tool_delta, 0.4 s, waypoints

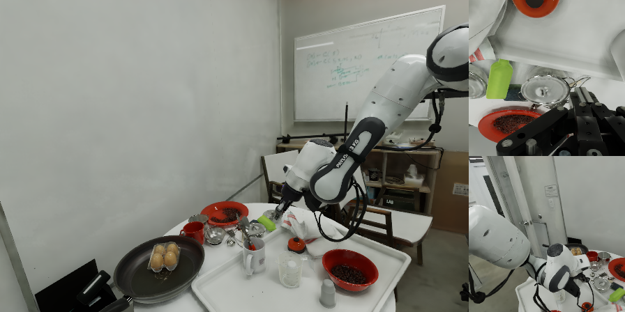R 136 450 786, -38 89 26, -58 -1 -81, 0. Camera 606, -2 24 97, 100 6 0

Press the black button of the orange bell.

R515483492500514498501
